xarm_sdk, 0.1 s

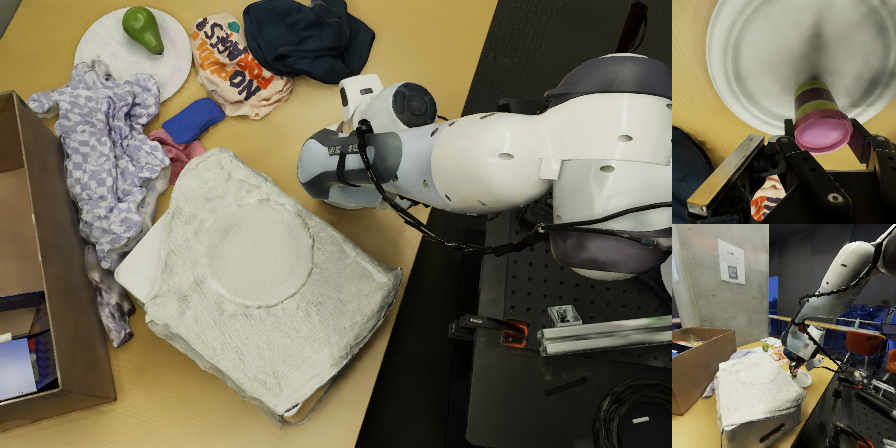R 620 -129 54, 36 -12 -92, 30 95 -1, 50. Camera 513 372 1274, 6 -29 -96, -98 -19 0
arm.set_servo_cartesian([620.2, -128.7, 54.2, -179.5, 22.5, 162.8])
arm.set_gripper_position(485)

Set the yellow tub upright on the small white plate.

arm.set_servo_cartesian([619.6, -127.9, 54.1, -179.5, 22.5, 162.8])
arm.set_gripper_position(650)
